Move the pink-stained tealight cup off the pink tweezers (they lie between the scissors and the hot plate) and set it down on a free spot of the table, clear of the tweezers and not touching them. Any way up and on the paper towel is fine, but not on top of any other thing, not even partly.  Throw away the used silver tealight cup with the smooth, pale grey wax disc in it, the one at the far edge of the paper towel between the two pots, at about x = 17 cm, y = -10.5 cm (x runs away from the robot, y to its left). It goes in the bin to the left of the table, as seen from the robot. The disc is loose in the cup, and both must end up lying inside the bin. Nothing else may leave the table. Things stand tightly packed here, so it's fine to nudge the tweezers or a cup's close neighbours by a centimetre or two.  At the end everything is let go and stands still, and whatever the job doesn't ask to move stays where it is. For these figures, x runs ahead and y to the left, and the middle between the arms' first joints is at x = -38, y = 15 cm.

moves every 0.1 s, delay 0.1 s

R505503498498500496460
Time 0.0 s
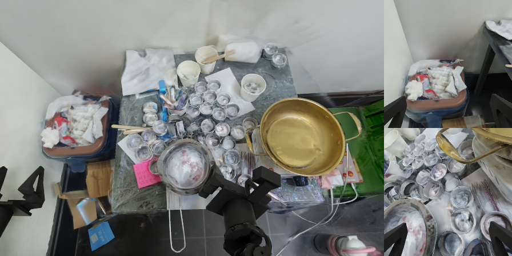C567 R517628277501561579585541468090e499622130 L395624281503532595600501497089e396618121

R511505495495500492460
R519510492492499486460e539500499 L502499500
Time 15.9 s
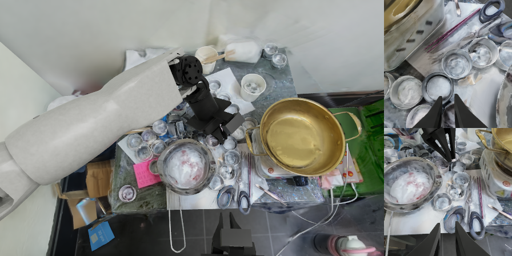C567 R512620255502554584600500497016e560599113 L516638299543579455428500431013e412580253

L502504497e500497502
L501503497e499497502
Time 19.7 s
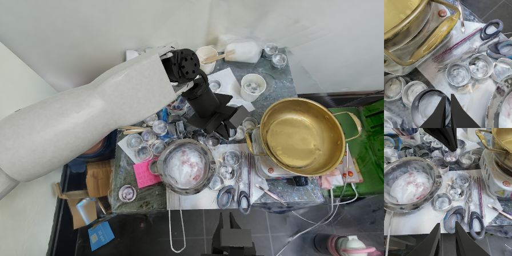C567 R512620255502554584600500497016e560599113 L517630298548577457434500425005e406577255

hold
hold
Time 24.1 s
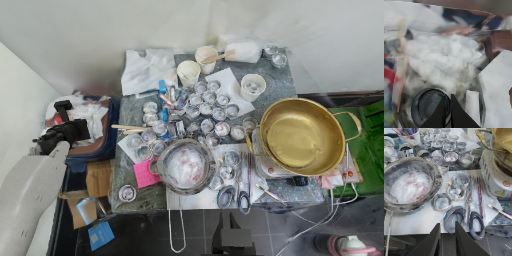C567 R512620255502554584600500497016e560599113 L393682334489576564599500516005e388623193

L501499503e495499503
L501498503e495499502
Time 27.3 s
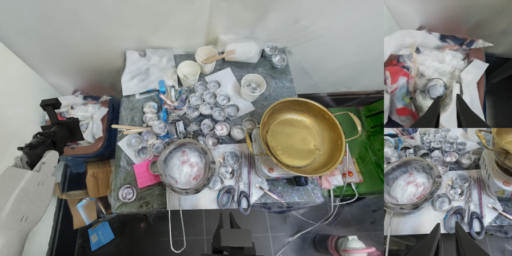C567 R512620255502554584600500497016e560599113 L397663328489569572599500515017e384625182

hold
hold
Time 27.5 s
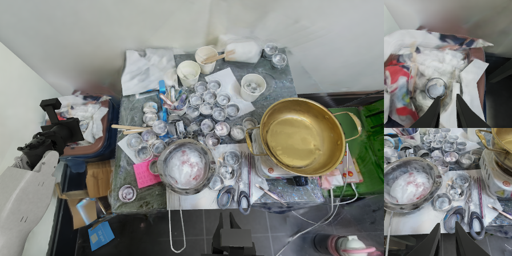C567 R512620255502554584600500497016e560599113 L397663328489569572599500515017e384625182

hold
hold
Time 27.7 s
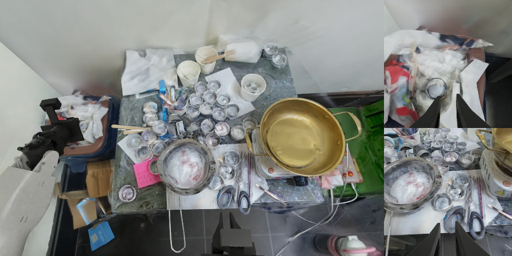C567 R512620255502554584600500497016e560599113 L397663328489569572599500515017e384625182

hold
hold
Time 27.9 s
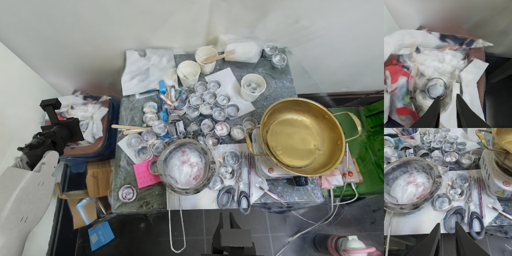C567 R512620255502554584600500497016e560599113 L397663328489569572599500515017e384625182

hold
hold
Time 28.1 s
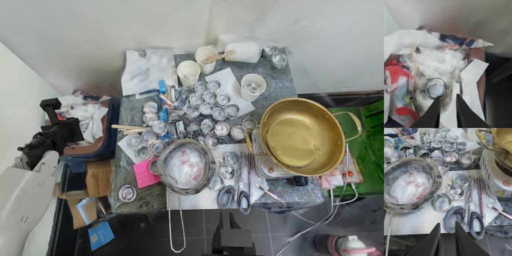C567 R512620255502554584600500497016e560599113 L397663328489569572599500515017e384625182

hold
hold
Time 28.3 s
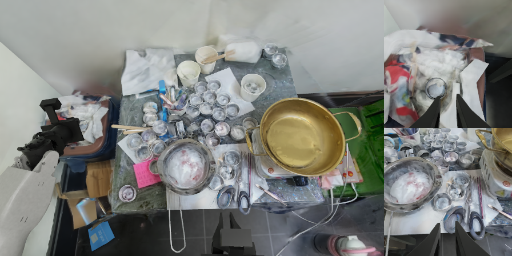C567 R512620255502554584600500497016e560599113 L397663328489569572599500515017e384625182

hold
hold
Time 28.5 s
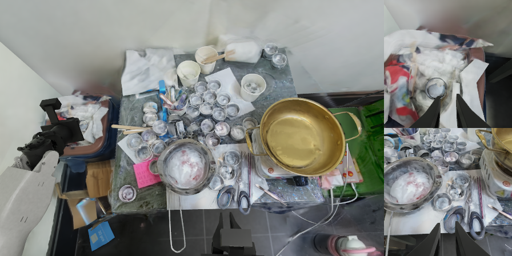C567 R512620255502554584600500497016e560599113 L397663328489569572599500515017e384625182

done
